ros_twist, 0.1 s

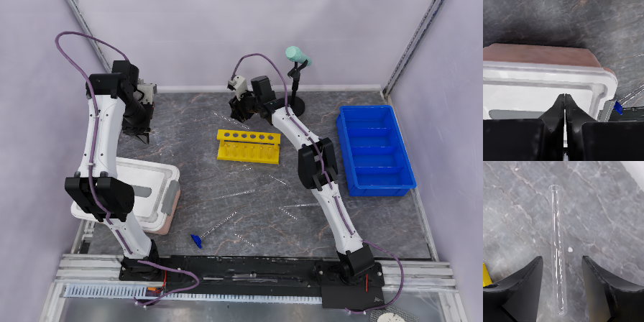R 578 62 77, 45 74 -50, 85 -53 -1, 41. L 335 311 247, 24 -1 -97, -7 -100 0, 0. Camera -154 -13 967, 50 4 -87, 3 -100 -4

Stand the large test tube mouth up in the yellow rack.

right_twist: {linear: {x: 0.002, y: 0.001, z: -0.007}, angular: {x: 0.02, y: 0.00, z: -0.02}}
right_gripper: {position: 0.042}
left_twist: {linear: {x: 0.000, y: 0.000, z: 0.000}, angular: {x: 0.00, y: 0.00, z: 0.00}}
left_gripper: {position: 0.000}
